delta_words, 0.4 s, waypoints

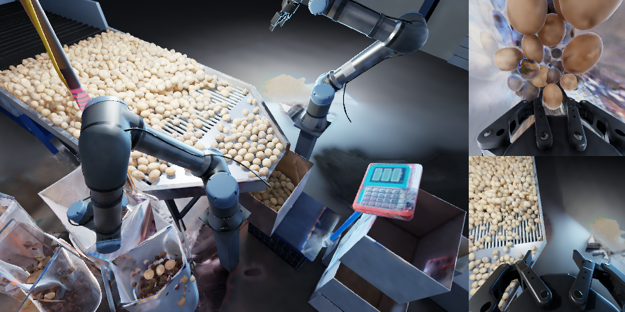R 215 472 1304, -38 87 32, 65 1 76, 87. L -509 1057 388, 26 97 2, 70 -20 68, 41. Camera 1110, -1 76 65, 100 1 0

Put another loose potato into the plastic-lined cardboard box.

R open 1 L right 2 tipaway 0 open 10
